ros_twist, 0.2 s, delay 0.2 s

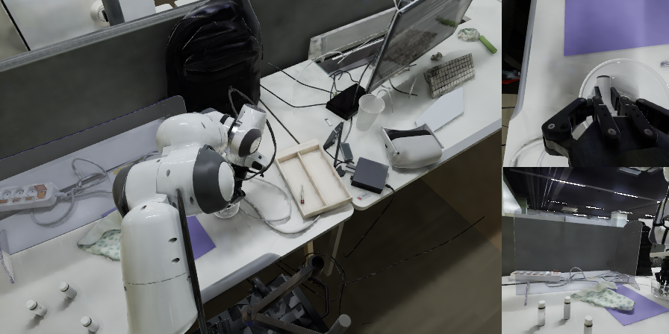R 452 -321 47, -22 48 -85, 97 3 -24, 22. Camera -114 -67 1078, 51 -32 -80, -53 -85 0

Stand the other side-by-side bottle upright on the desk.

twist: {linear: {x: 0.005, y: 0.003, z: 0.030}, angular: {x: 0.00, y: 0.00, z: 0.00}}
gripper: {position: 0.000}
